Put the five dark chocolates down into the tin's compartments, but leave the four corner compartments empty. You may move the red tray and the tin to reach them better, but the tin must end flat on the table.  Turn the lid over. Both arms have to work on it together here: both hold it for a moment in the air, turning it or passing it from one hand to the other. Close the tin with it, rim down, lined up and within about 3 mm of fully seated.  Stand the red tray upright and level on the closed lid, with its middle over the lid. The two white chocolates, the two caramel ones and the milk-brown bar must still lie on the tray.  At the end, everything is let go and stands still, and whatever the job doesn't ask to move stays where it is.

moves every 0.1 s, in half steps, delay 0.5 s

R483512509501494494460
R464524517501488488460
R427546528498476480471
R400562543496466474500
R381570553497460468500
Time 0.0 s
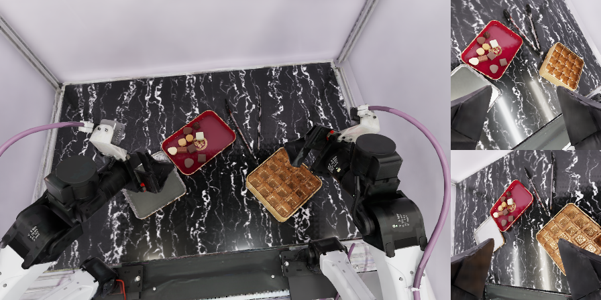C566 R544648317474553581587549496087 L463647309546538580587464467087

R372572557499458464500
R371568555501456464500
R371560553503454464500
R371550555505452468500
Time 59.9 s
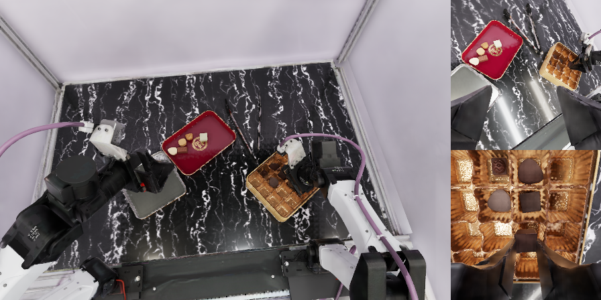C566 R554715318472588538578498562028 L463647309546538580587464467087

hold
hold
hold
hold
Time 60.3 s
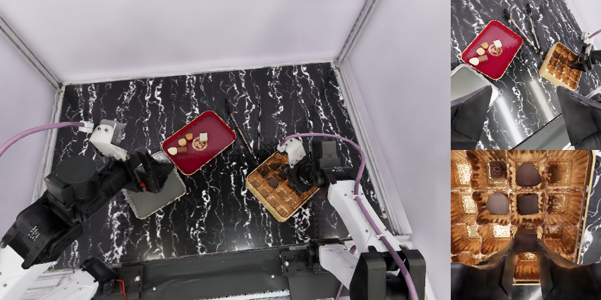C566 R554715319472587539578497562028 L463647309546538580587464467087

R500498500500500500514
R500500500500500500508
R500500500498500500506
hold
hold
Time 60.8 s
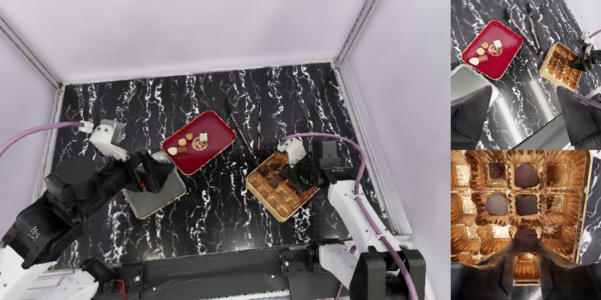C566 R554715319472587540578497562028 L463647309546538580587464467087

hold
hold
R501476494498500500492 L483490511500492500500
R501456486494500499492 L468482521498486500500
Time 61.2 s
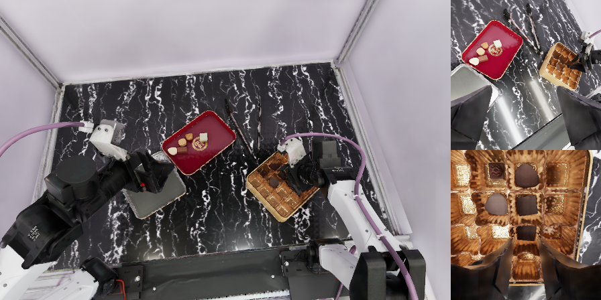C566 R554715319472587540578497562035 L463647309546538580587464467087

R485434489496490498494 L438468545500474500500
R470420493500480498500 L414454565500464500500
R431426486502468496500 L395460577500458500500
R396436473500456496500 L386472582500456500500
R367452462499448494500 L393496575500458502500
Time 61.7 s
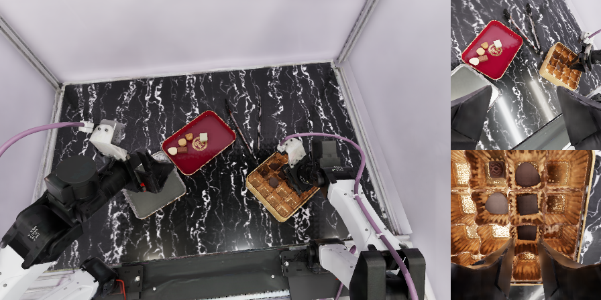C566 R554714318472588538578498562028 L462647310545539581588464468087

R363460462497450492500 L406508568500464502500
R361474465497452492500 L433508552502474500500
R362484467497454490500 L448506541504480500500
R362490469499454490500 L471500528504488500500
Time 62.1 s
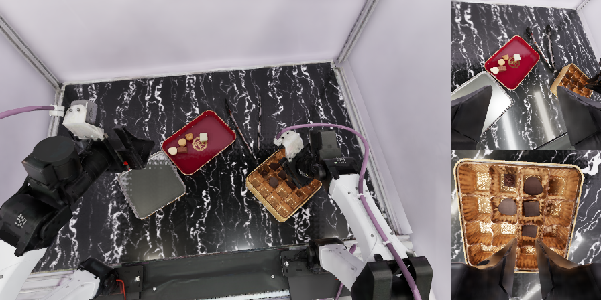C566 R546703319467587536568496573027 L447641323524537590593464490087

R360490471501454490500 L486500517504494500500
R358494473501452492500 L493502511
R358498471501450492500 L493502509
R360504469501446492500 L493504507
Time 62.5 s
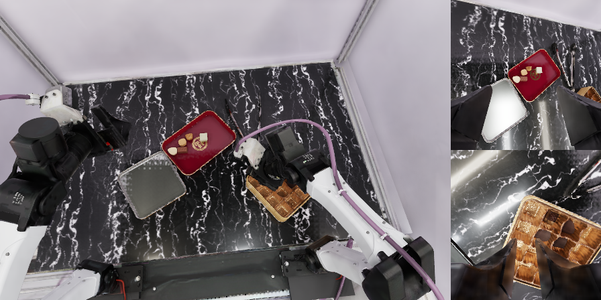C566 R522698314459588523540495591027 L434644332509540591593464507087

R361508465501444492500 L493504507
R361512461501440492500 L493506507
R363516458499438492500 L493506505
R365526458499438492500 L496506504
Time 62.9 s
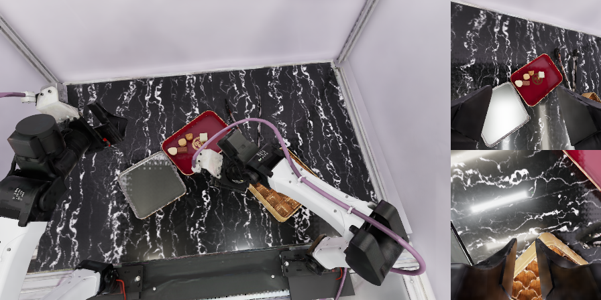C566 R498698310457590510513495599027 L433643333508539592593464507087

R369536458499438492500
R393550462499446494500
R417558464497454494500
R461556470497468494500
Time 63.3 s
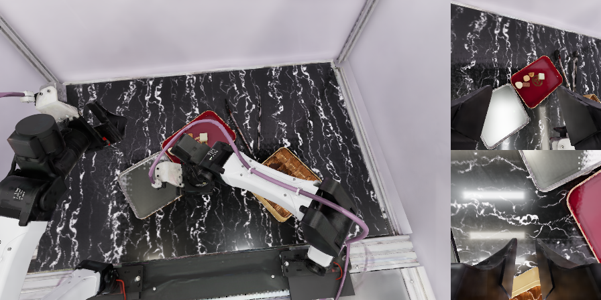C566 R474700308459591499484494599027 L432643334507538592593464508087

R486546479497478494500
R500524482496488496500
R501508484498492498500
R501504484496494498500
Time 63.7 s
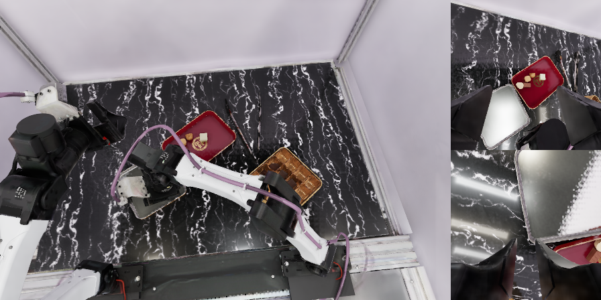C566 R452709305462592489458494591027 L432644334506538592593464508087

R501504484
R501504484
R501504484
R501502486
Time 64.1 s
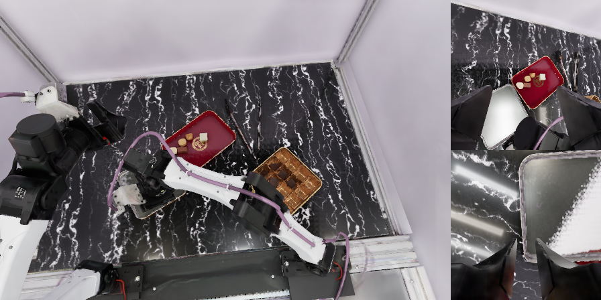C566 R450714305465592486452495587027 L432644334506538592593464508087

R501500488
R499496492
R500496498
R500496502
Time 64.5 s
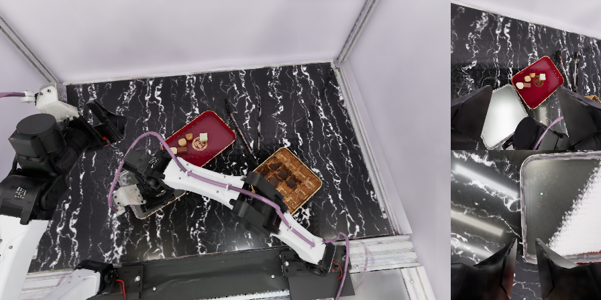C566 R450715304465593485451496587027 L432644334506538592593464508087

hold
hold
R492510501502500502500
R486520501504500504500
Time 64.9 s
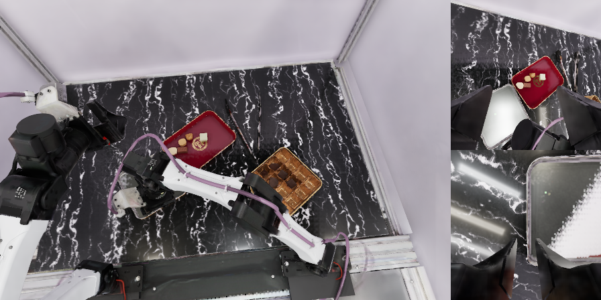C566 R450715302466593483449497586027 L432644334506538592593464508087

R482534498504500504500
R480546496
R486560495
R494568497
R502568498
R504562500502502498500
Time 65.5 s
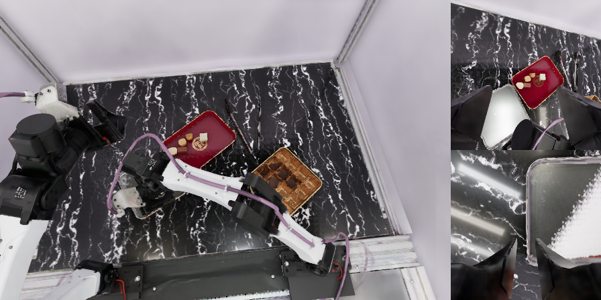C566 R449715303465592484449496586027 L432644334506538592593464508087

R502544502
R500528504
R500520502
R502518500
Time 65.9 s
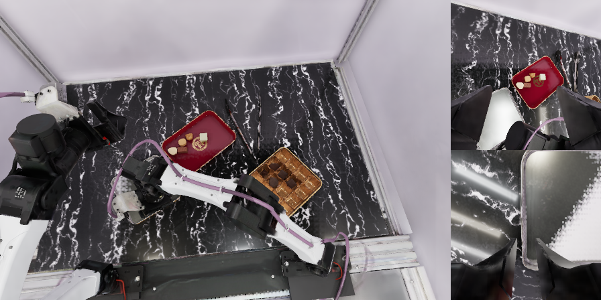C566 R448722302465592483448496585027 L432644334506538592593464508087

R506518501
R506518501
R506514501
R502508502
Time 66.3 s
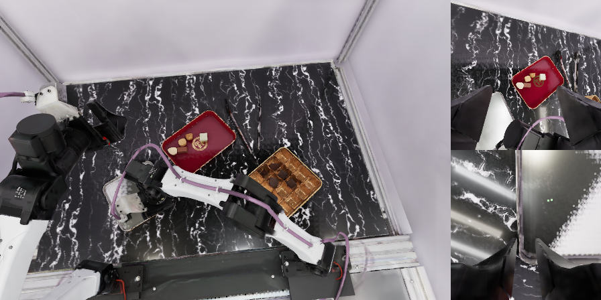C566 R448725302465592483448495585027 L432644334506538592593464508087

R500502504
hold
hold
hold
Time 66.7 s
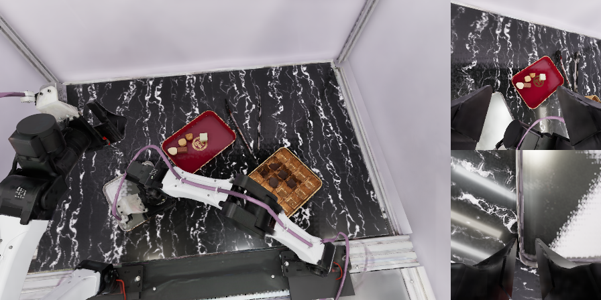C566 R448727301465592483448496585027 L432644334506538592593464508087

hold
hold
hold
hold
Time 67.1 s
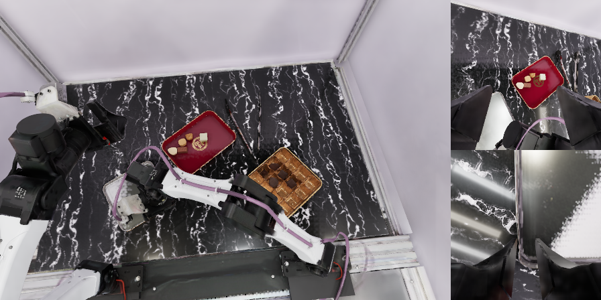C566 R448727302465592484449495586027 L432644334506538592593464508087

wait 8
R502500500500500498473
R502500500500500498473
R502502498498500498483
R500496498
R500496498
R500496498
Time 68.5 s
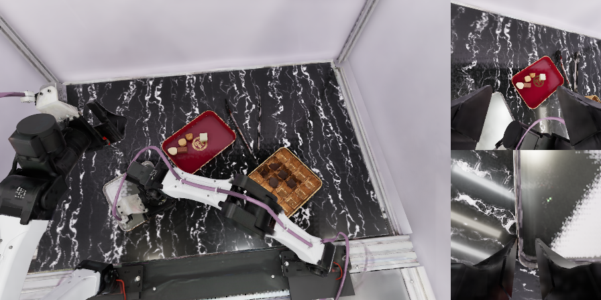C566 R448727302465592485449495586017 L432644334506538592593464508087

R500474498
R500450498
R497416512509500511499
R490386523522500526499
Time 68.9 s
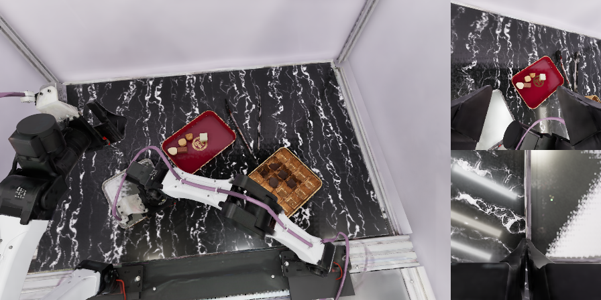C566 R448727302465592485449495586002 L432644334506538592593464508087

R495362556536498547499 L512504499509510493477
R500334586548496567499 L526506500516522483477
R507330621559494580499 L533522493524534474484
R517340650565496584499 L541518486535546467500
R532368660565496580499 L542520478541548464500
R539390650566494574499 L543520474544550462500
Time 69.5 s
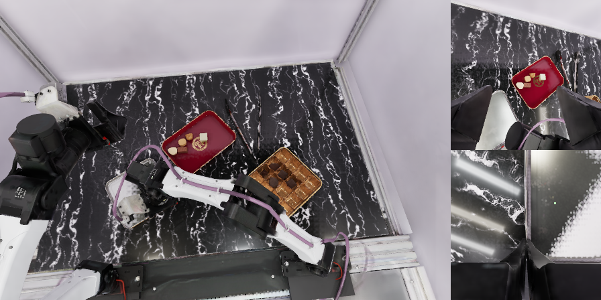C566 R453723301468594487450495586002 L432644334506538592593464508081

R538406630558492566499 L540518478543546466500
R536408612553490561499 L534516479541544468500
R516404588545490554499 L534508483539540471500
R502404568540490546499 L530502485536536475500
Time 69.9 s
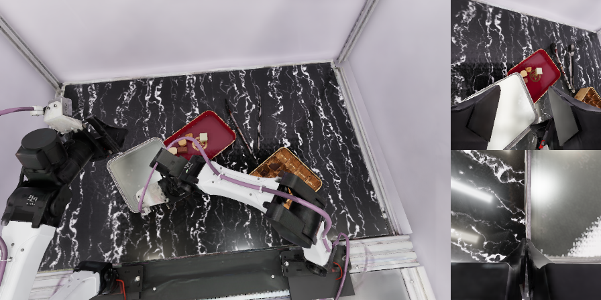C566 R465709316445583506456465583002 L433657331522533592589454496064

R478406546533488539499 L531498489534532477500
R465412529529488533499 L531502491530530481500
R464420519524488528499 L531504495528528482500
R468426517522490524499 L531498495526526482500
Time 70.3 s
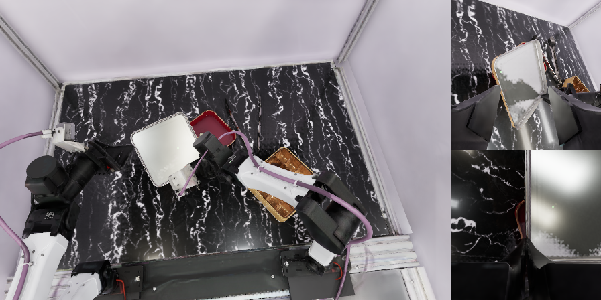C566 R480709332434572521466446577002 L434668328539519590578441479064

R470428515520490524499 L530494501526524484500
R472428516520492522499 L532492503524522484500
R474432516518492522499 L533496509515520485500
R479448512515494515499 L535500511509520485500
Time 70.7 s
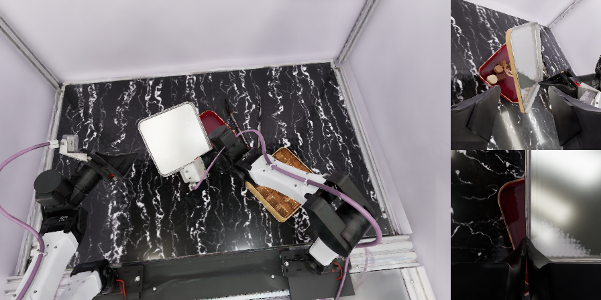C566 R481706336429566525470440574002 L437674326550507586568436466064

R485472511509498511499 L537492515507516489500
R491490507 L541486518509514491500
R495496508 L531476513510510495500
R498502504 L519470514510506497500
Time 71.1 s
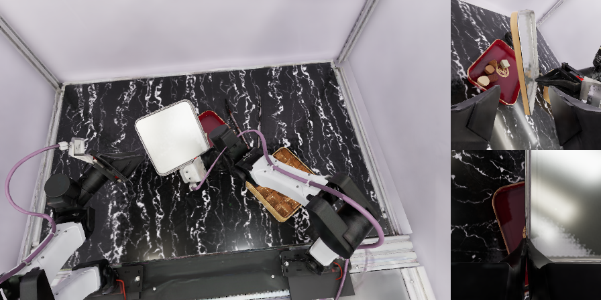C566 R479701337424560526471434570002 L439679328556499583560432458064

R500506502 L509466511510504497500
R502508500 L507468511510502499500
R504508502 L507472509510502499500
R502508500 L507472509508502499500
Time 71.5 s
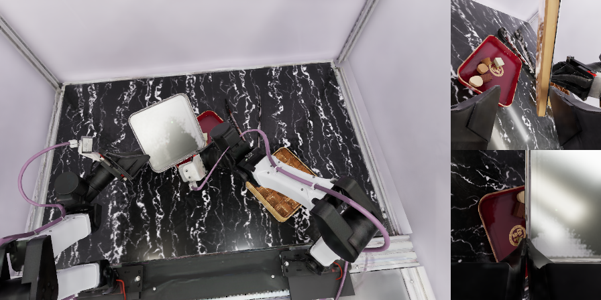C566 R476697338421555527473430566002 L444682329561498579554428456065

R502508500 L507474507508502499500
R502508500 L504482504506502499500
R502508500 L502492502
R502508500
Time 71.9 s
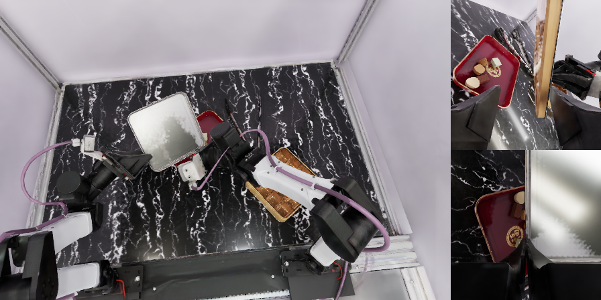C566 R476696338421554527474429566002 L444681330562497579554429455065

R502508500
R504508502
R502506502 L500504500
R502504500 L500504500
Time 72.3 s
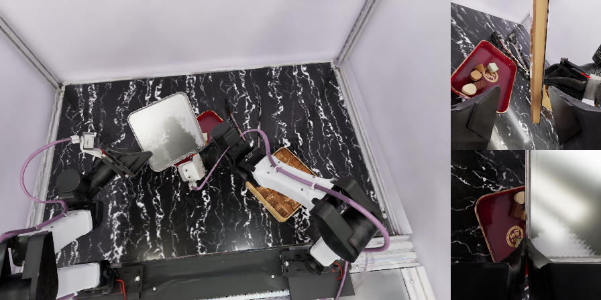C566 R476696338421554527474429566002 L445678331563493578553430451065

L500504500
L500504500
L500504500
hold
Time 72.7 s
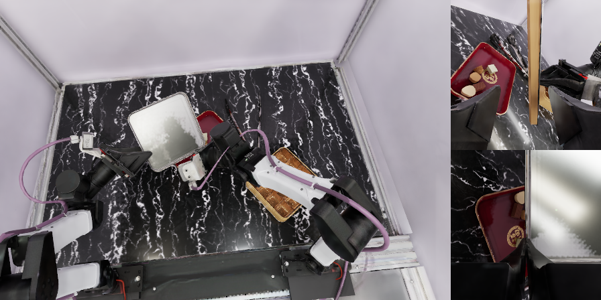C566 R476697338421555527474430566002 L445678331563493578553431451065

hold
hold
hold
R500496502 L490488495498500498500
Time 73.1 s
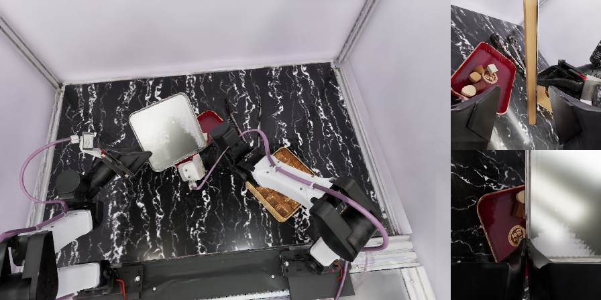C566 R477697338421556527474430567002 L445678331563493578553430451065

L481472490496498496500
R498496502 L484466499496496496500
L491460507
L506476519
L516498524
L515508515494500497500
L509514511492498497500
